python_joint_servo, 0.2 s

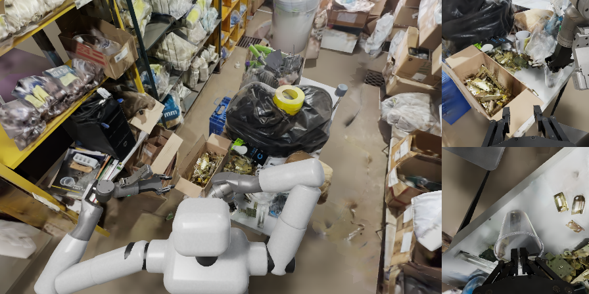R joints 135 18 -127 -125 58 48 46, 267 -89 83, 8 -15 -99, 87 50 0, 4. L joints 57 69 -71 -132 -71 34 -52, 303 176 245, 36 -84 -40, -92 -39 0, 35. Camera -138 -31 1199, 55 0 -84, 2 -100 2
right.servo_j([2.352, 0.314, -2.213, -2.175, 1.017, 0.836, 0.805])
right.gripper.move(0.004)
left.servo_j([0.994, 1.213, -1.246, -2.304, -1.239, 0.586, -0.913])
left.gripper.move(0.035)

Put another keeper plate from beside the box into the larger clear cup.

right.servo_j([2.388, 0.314, -2.196, -2.162, 1.020, 0.823, 0.851])
left.gripper.move(0.036)
